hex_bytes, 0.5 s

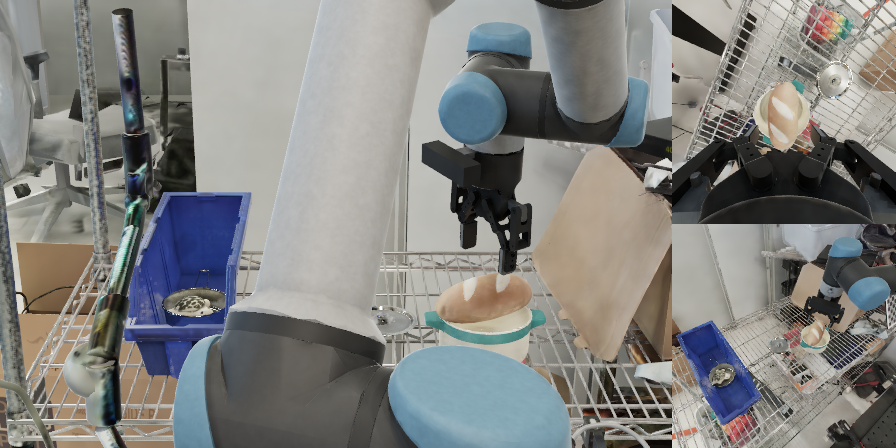R 199 523 1282, 1 100 10, -49 -8 87, 76. Camera 665, 0 35 94, 100 0 0

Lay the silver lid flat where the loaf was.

8408B482E81981C8011A9
